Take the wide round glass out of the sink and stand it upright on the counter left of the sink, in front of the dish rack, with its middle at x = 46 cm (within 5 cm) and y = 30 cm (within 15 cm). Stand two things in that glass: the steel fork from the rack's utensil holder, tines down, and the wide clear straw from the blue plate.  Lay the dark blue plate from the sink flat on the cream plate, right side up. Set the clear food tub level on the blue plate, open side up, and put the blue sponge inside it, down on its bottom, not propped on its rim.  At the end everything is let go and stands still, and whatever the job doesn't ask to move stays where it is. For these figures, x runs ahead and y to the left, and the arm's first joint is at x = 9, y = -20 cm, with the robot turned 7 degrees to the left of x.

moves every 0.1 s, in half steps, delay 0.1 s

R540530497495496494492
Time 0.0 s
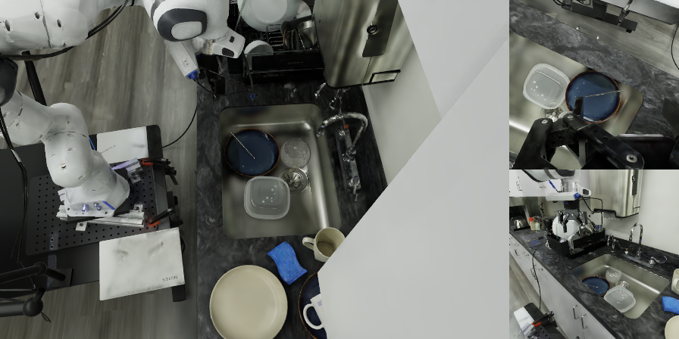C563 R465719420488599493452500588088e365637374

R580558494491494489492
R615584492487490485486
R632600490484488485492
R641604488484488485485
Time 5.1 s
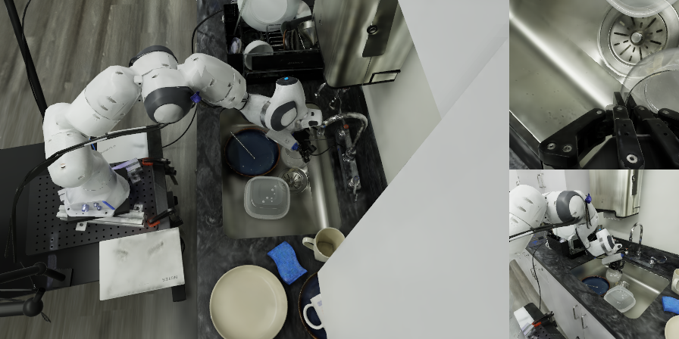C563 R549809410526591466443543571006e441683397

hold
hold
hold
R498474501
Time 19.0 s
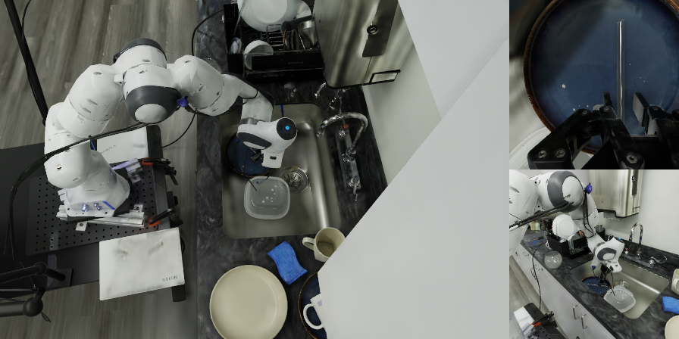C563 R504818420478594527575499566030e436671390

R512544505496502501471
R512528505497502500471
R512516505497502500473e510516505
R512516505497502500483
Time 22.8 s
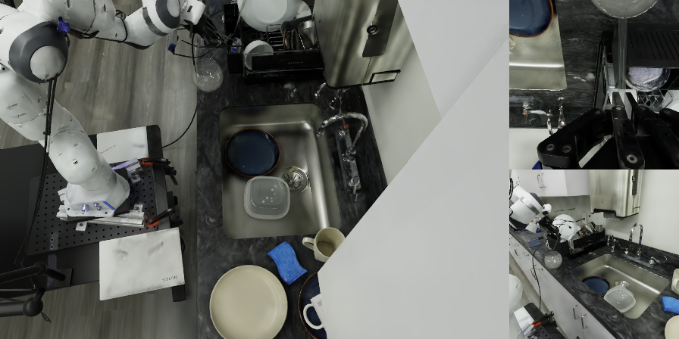C563 R473737487558581511484498599008e379638387

R494504505496494495492
R496500498
R496498495
R495498494
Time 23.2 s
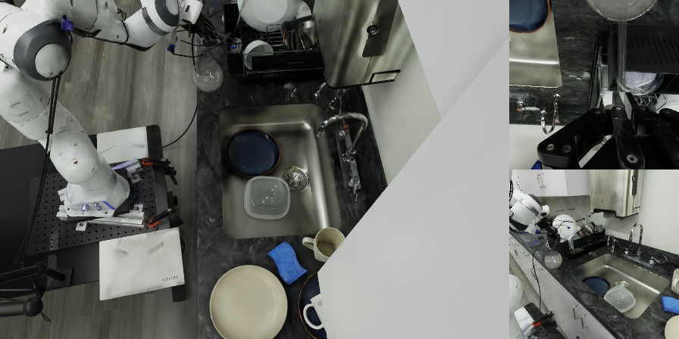C563 R472738489560579512482499598008e380638388

R495498494
R495498494
R495498494
R496498493
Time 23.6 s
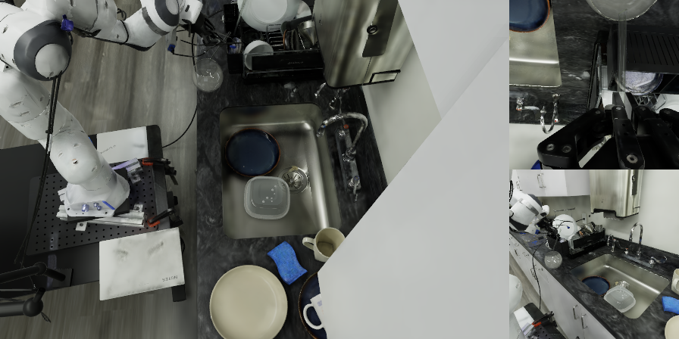C563 R472738489560579512481500598008e380638388

R496498493
R498498491
R498498491
R496498493
R498498494
R498498494
R499498496
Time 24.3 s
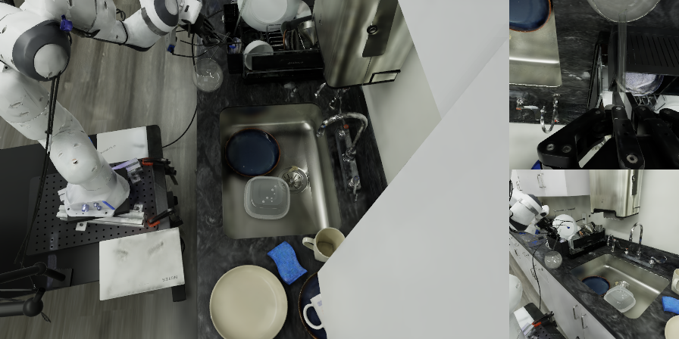C563 R471738488560579512480501598008e379638388

hold
hold
hold
hold
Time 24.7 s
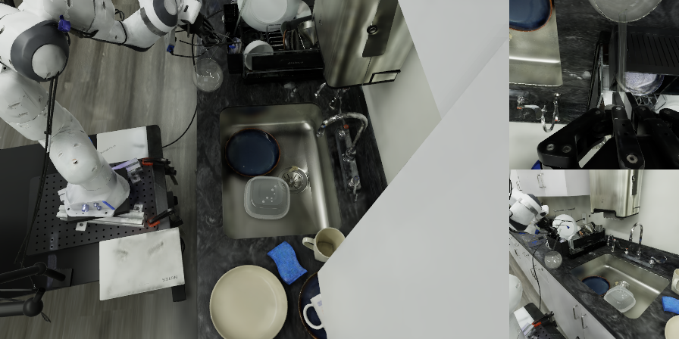C563 R471737488560579512480501598008e379638388

R497534500
R492566499
R482588500
R476598505
R471596509505502503492
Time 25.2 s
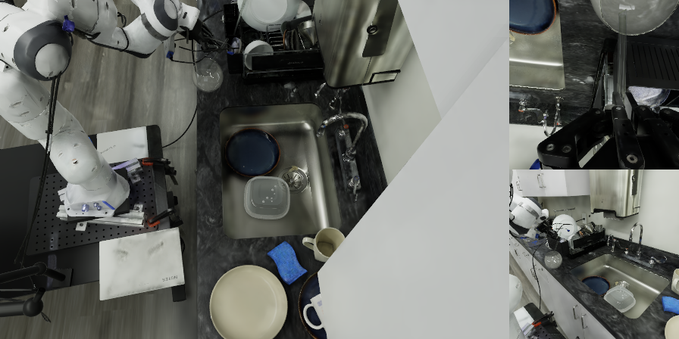C563 R469744486561579510480503598008e380638389

R470592511505502503492
R467588511507502505492
R467586511507502505492
R475564514507502502492
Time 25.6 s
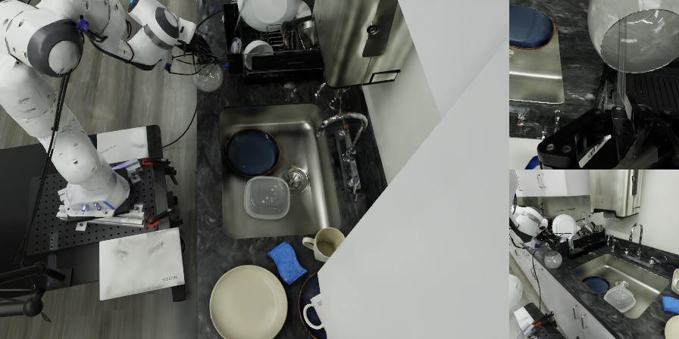C563 R465757485561579510480503598008e384640392

R485540516507502502492
R492522518507502502515
R496512517505502503515
R496508517505500503515
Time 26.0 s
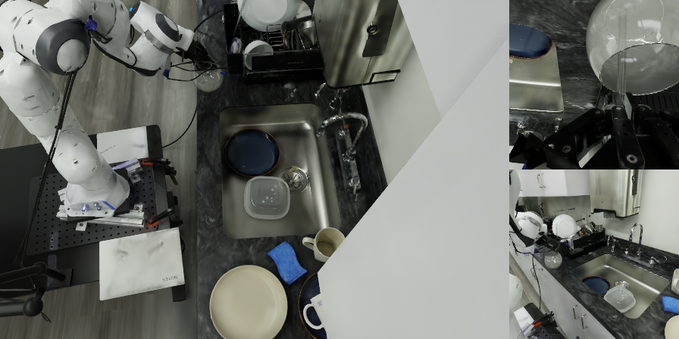C563 R463762484561579510480503598013e386641394

R496508517505500503506
R498508515
R499508511
R502506509
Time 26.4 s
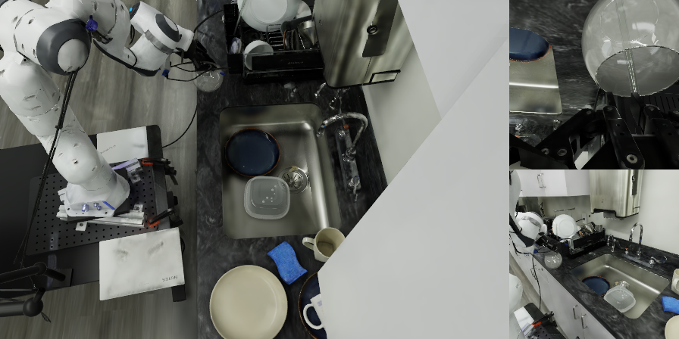C563 R462763485560579511481501598023e387641394

R504502507
R504500505
hold
hold
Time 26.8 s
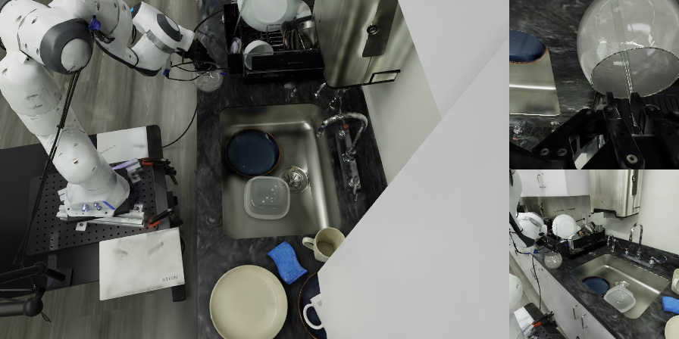C563 R462763487560579512481500598023e388641395

R483470496
R467442492
R457416490497492500500
R451398484496484501500
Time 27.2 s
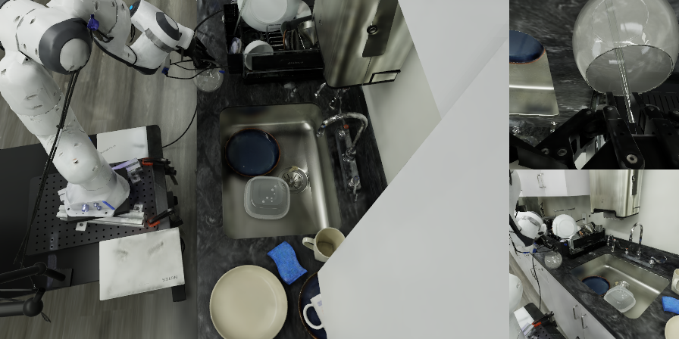C563 R461761488559580513480499598023e386641394

R460396482490466504507
R470402481487450506507
R485414489485438508510
R495430497487436509505
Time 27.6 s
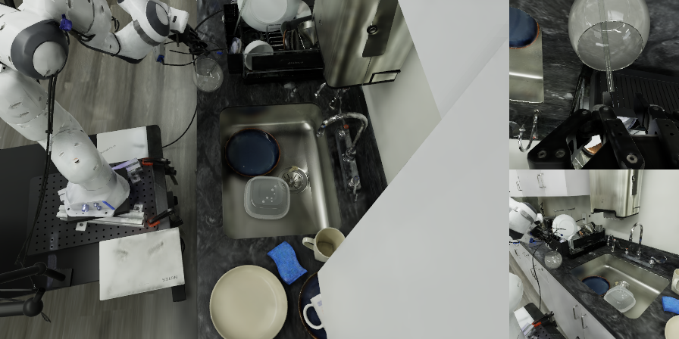C563 R456746491554582520464501593030e377638387

R496452495488450508505
R503466516488448508500
R509474535487444509500
R509480535491454508500
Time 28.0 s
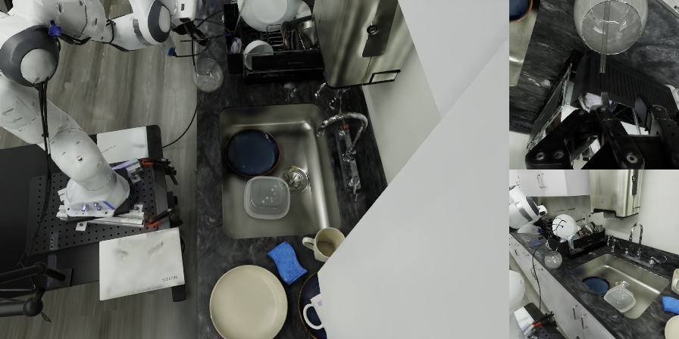C563 R457739493543585529440503580035e375637384

R526486560489450509500
R537496579488442511500
R549498598485434513506
R555500611483428515506
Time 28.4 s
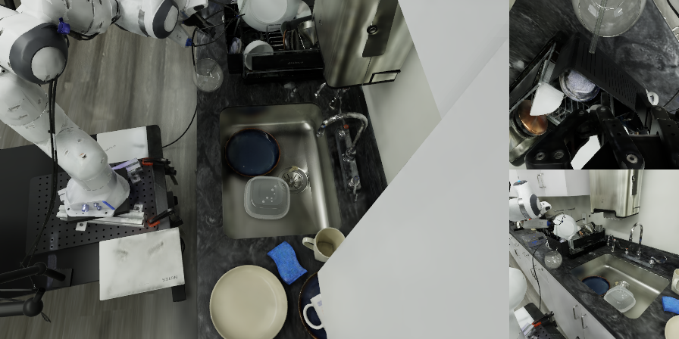C563 R461735501532588536421504561036e380638387

R550502605485434513506
R542502596488442513500
R531502574491456511500
R523498554492468509500
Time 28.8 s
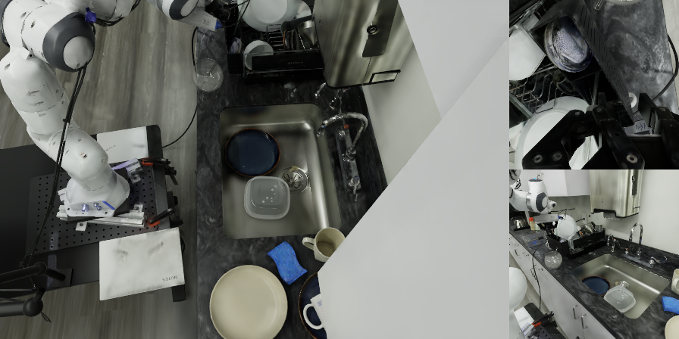C563 R468735515517592536406503535042e389643399

R512496532497480508500
R505494517498486507500
R495494507499490508500
R493492501501492507500
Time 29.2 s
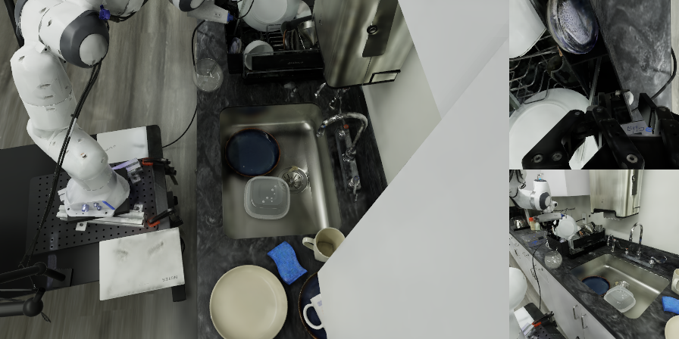C563 R471736520513593535404503527042e394646404

R492492499501494507500
R490492498500494506500
R493494498500496506500
R494496500
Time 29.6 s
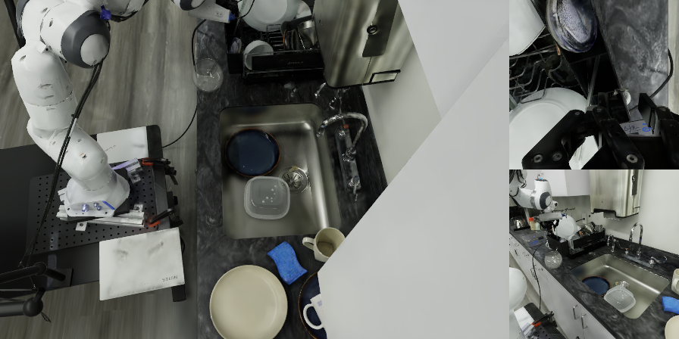C563 R470735520510593536403501525042e394646404

R496498498
hold
hold
hold
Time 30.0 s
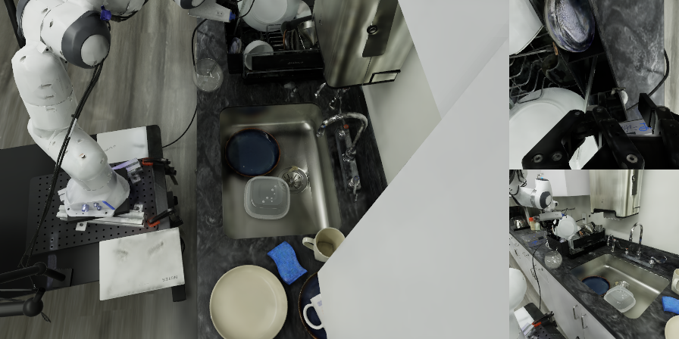C563 R470735520508593536403500524042e395646404

R502524514
R507548529
R509566535
R514574541
R516554534
R514530525
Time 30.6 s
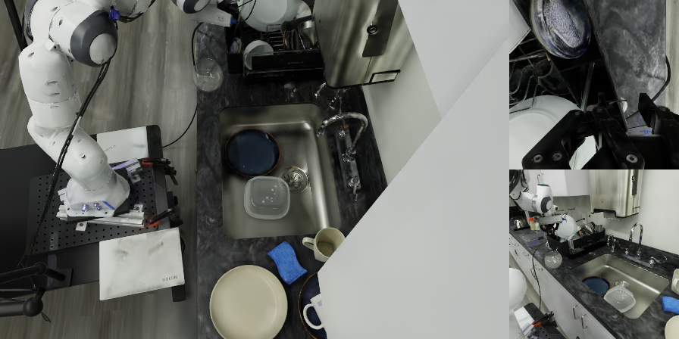C563 R469743523507594534403498523042e397649408

R511508519503502495460
R509496516503502495460
R508494512503502495461
R506498510503502495471
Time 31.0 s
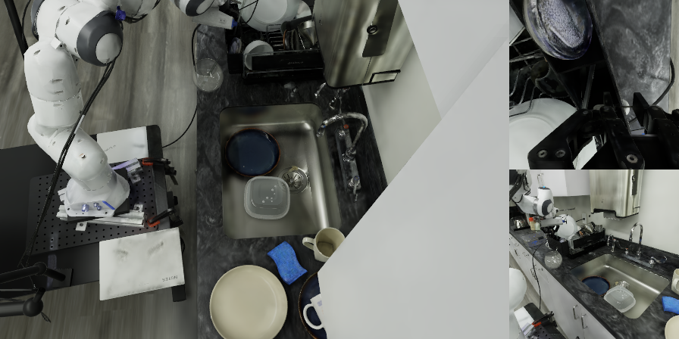C563 R470746524507594535403498523024e399650410

R505500509502502496481
R505502506502502496482
R504502502500502497482
R504502502
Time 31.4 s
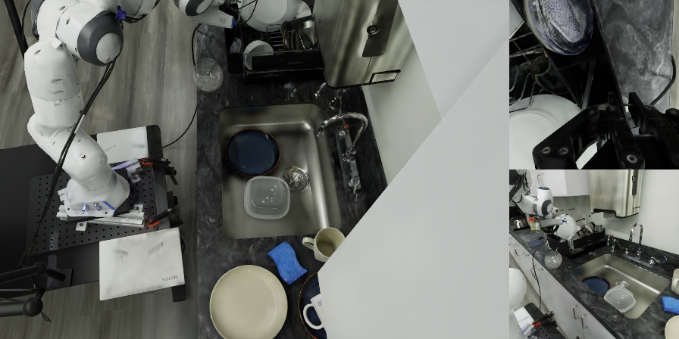C563 R470746525508593536403499523019e399650410

hold
hold
hold
R501478486
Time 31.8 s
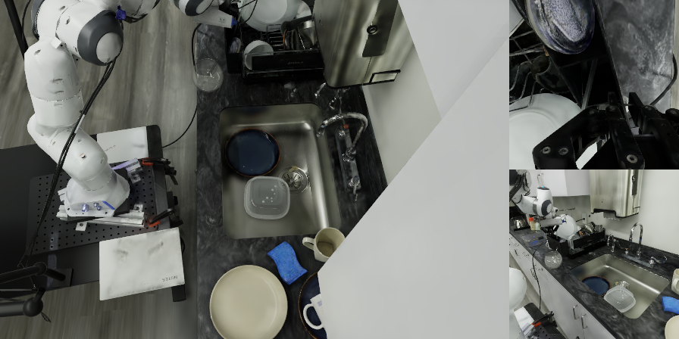C563 R471746526508593536403500523019e399650410

R496458474
R494432463
R489412451
R483390441
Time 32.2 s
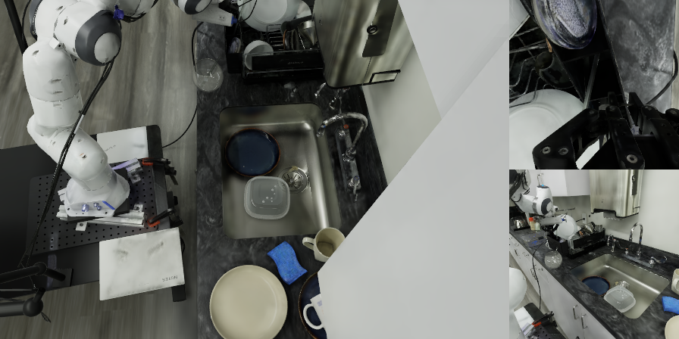C563 R471742525510592537403501524019e398649409

R477378435
R472376426494498505490
R468378421491498505490
R453406392485498508490
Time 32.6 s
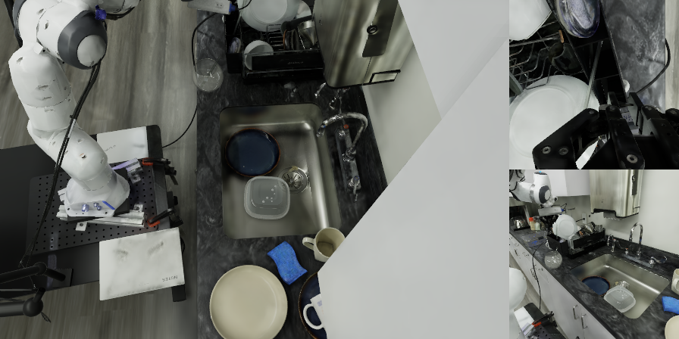C563 R471725520511592537403501525019e392645402

R441432366478498508490
R426460336472498511490
R414476317468498512490
R408484307465498512490
